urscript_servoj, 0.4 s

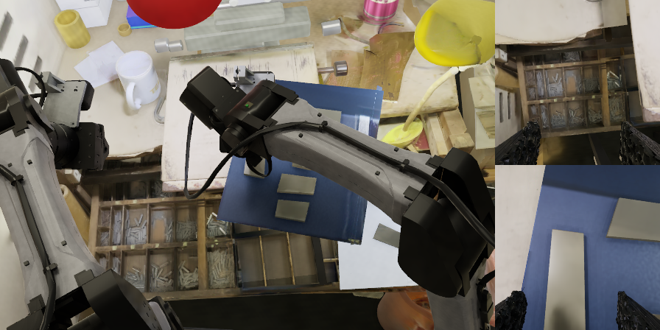R joints 53 113 103 -56 30 48, 340 91 170, 60 -2 -80, -2 -100 0, 59. L joints 34 73 79 -71 16 30, 258 352 232, 48 -1 -88, 0 -100 1, 50. Camera -111 24 816, 51 11 -86, 7 -99 -8
servoj([0.9328, 1.9651, 1.7911, -0.9840, 0.5157, 0.8403]) # right
rq_move(96) # right
servoj([0.6001, 1.2785, 1.3732, -1.2334, 0.2871, 0.5282]) # left
rq_move(119) # left

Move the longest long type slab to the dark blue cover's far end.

servoj([0.9371, 1.9876, 1.7374, -0.8837, 0.5563, 0.8273]) # right
rq_move(98) # right
rq_move(118) # left
